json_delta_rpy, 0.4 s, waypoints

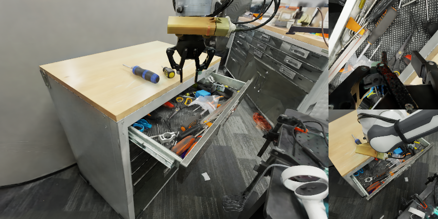R 514 194 48, -10 -3 -99, 82 56 -10, 37. Camera 293 609 253, 48 -66 -58, -77 -63 7

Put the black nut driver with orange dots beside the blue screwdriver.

{"arm": {"position": {"x": -26.9, "y": -5.9, "z": -77.9}, "rotation": {"roll": -2.0, "pitch": 1.2, "yaw": -33.4}, "grip": 0.43}}
